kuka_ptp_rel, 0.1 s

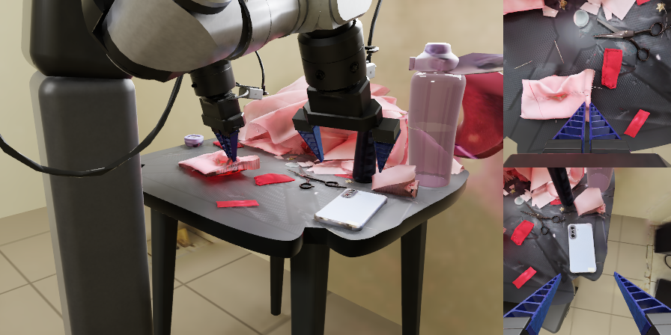R joints 6 -37 5 -128 -36 76 -92, 311 -254 120, 44 21 -87, 42 -91 0, 102. L joints -38 32 -69 -114 21 91 1, 262 70 55, 30 2 -95, 9 -100 1, 9. Camera -194 -793 330, 48 82 -29, 86 -51 0

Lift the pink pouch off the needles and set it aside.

R: GRIP(103.2)
L: PTP_REL {A1 0.23, A2 -0.88, A3 -0.53, A4 2.21, A5 -0.67, A6 -1.49, A7 0.08}
L: GRIP(0.0)
